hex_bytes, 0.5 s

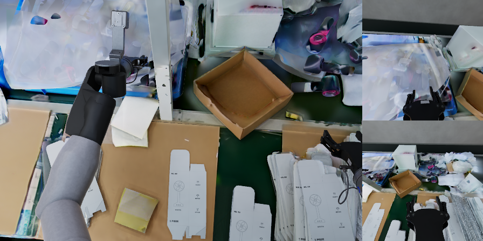R 388 811 301, 2 58 82, 100 1 -3, 70. L -147 959 615, 10 73 68, 99 -5 -9, 49. Camera 1052, 0 92 39, 100 0 0

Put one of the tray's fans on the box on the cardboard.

80080080080080080000085789B85F8557CB8714CD
